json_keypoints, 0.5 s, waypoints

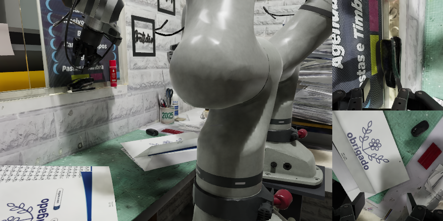R 333 -324 224, 12 -19 -97, 58 -79 23, 71. L 675 -60 336, 53 -3 -84, -84 3 -54, 48. Camera -121 631 372, 50 -84 -20, -86 -51 0
{"right": {"points": [318.3, -300.9, 341.0, 307.2, -288.1, 213.8, 359.3, -359.2, 234.3]}, "left": {"points": [610.6, -56.9, 437.4, 646.2, -59.0, 317.9, 703.3, -61.1, 354.1]}}

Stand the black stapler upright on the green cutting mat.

{"right": {"points": [283.7, -189.4, 281.0, 266.7, -179.4, 154.2, 344.4, -222.8, 172.9]}, "left": {"points": [613.2, -57.6, 430.6, 648.5, -59.6, 310.9, 706.1, -61.7, 347.4]}}
